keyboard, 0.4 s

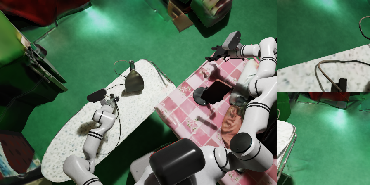R 400 1032 508, -45 82 35, 57 -3 82, 64. L -150 1136 272, 0 89 46, 90 -20 38, 47. Camera 1211, 0 96 27, 100 0 0

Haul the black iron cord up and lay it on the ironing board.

L> d1 r75 s36
